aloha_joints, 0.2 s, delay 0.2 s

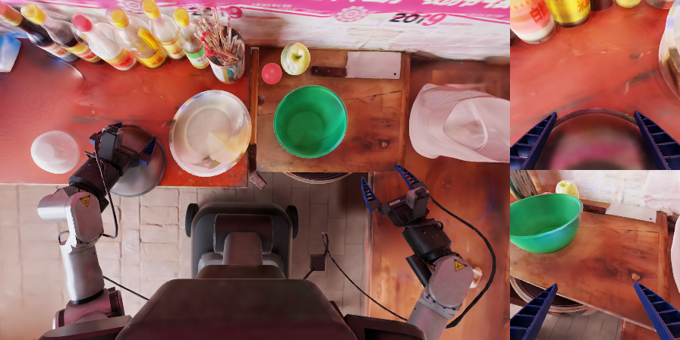R joints 36 -27 -33 -107 81 -55 16, 248 -411 97, 77 31 -56, 36 -93 -1, 102. L joints 14 25 14 -110 -128 -54 -51, 361 314 33, 66 -27 -70, -38 -93 0, 102. Camera 306 -4 827, -6 -5 -100, 1 -100 5
[0.250, 0.428, 0.242, -1.927, -2.226, -0.947, -0.886, 1.00, 0.625, -0.477, -0.571, -1.871, 1.419, -0.964, 0.280, 1.00]

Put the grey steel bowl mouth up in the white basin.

[0.345, 0.418, 0.255, -1.982, -2.191, -0.932, -0.854, 1.00, 0.625, -0.477, -0.571, -1.871, 1.419, -0.964, 0.280, 1.00]
